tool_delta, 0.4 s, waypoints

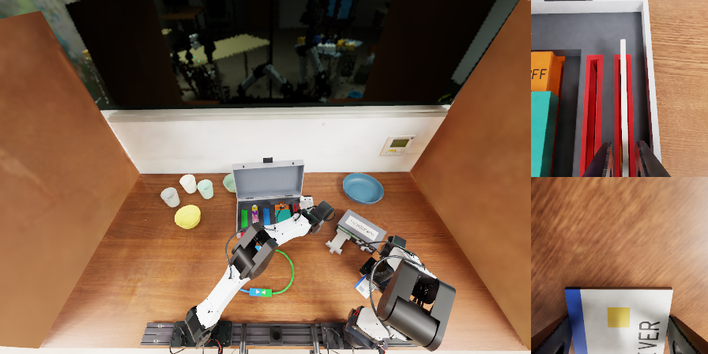R 390 864 241, 0 100 0, 62 0 -79, 54. L 154 822 514, -5 71 70, 100 0 6, 15. Camera 878, -2 74 68, 100 2 0

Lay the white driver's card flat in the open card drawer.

R501490465499500499496 L509499490500500500499
